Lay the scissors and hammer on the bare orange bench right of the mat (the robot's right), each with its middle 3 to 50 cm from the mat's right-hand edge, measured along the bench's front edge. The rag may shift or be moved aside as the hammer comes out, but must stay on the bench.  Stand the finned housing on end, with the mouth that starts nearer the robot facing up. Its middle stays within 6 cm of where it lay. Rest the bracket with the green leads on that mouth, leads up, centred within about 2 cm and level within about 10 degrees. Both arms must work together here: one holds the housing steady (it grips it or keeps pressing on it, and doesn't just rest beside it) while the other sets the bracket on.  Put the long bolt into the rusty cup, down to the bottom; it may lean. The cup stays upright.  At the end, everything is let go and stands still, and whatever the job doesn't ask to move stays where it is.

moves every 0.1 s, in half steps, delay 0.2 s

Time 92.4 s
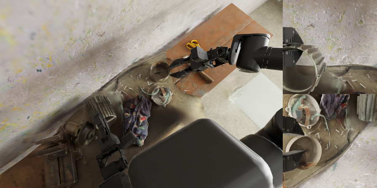C572 R541683339434575503492488599035e643585293 L453675284455529584529594483010e446646161

R510510469507494497500 L489464529479522489491
R509510468508494498500 L486466529478522491491
R509510468507494500500 L488466530478524493491
R509512468506494499500 L488470530477524495491
R509510468508492498500 L489474533476522497491
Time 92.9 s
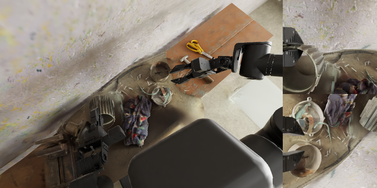C572 R542684332434575505486481597035e645584289 L452673288478556580534581452010e428637167

R509508468508492498500 L489476533478522498491
R509510468506494499500 L489482533477522499491
R509510468506494499500 L490488531474522500491
R509510468508494498500 L493490533474522500491
R509508468508494498500 L494494532475522503491
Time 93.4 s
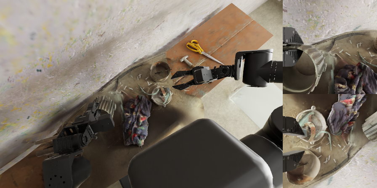C572 R544686325434575506480474594035e646582286 L453672293498577564525562426010e418631179

R510508466506492499500 L498500529475522503491
R507508478 L505506527472522503491
R505506492 L505510527472522503491
L506512525472522506491
L505516522471522508491
